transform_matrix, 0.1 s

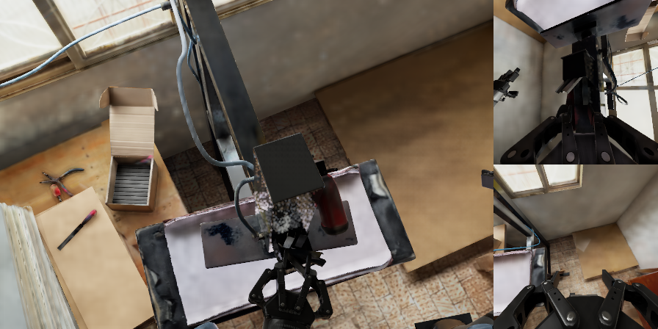R 376 -540 563, 47 -3 -88, -1 -100 2, 88. L 245 -23 752, 90 -37 -24, 38 93 0, 36. Camera 145 83 1587, 32 -6 -95, -18 -98 0
right matrix: 0.882 -0.013 0.472 0.376 -0.001 -1.000 -0.025 -0.540 0.472 0.022 -0.881 0.563; gripper: 0.088
left matrix: -0.225 0.378 0.898 0.245 0.093 0.926 -0.366 -0.023 -0.970 0.001 -0.244 0.752; gripper: 0.036

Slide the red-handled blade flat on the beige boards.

left matrix: -0.225 0.377 0.898 0.241 0.091 0.926 -0.366 -0.021 -0.970 -0.001 -0.243 0.758
